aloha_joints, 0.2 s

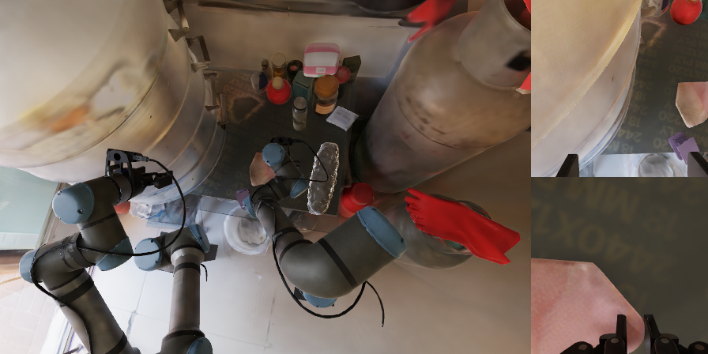R joints -46 -101 -128 -38 80 38, 453 -123 560, 19 -10 -98, 9 -99 12, 18. L joints -62 -37 -113 -95 77 25, 269 234 949, 48 -1 -88, 0 -100 1, 88. Camera 126 -215 1715, 22 15 -96, 17 -98 -11
[-1.073, -0.641, -1.979, -1.659, 1.350, 0.445, 1.00, -0.800, -1.764, -2.227, -0.670, 1.394, 0.667, 0.20]

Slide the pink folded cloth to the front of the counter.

[-1.073, -0.641, -1.979, -1.659, 1.350, 0.445, 1.00, -0.800, -1.764, -2.227, -0.670, 1.394, 0.667, 0.45]
